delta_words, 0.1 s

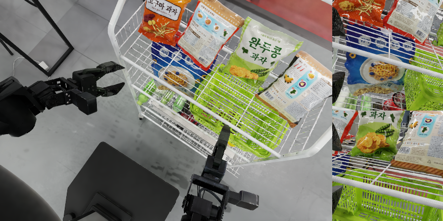R 186 680 128, 37 36 85, -3 92 -38, 53. L -151 683 324, 69 53 49, -12 75 -65, 54. Camera 749, 0 96 28, 100 0 0

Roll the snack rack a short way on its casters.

R right 5 down 4 near 2 cw 1 tipleft 3 close 1 L right 4 down 5 away 7 tipaway 5 cw 1 tipleft 2 close 1
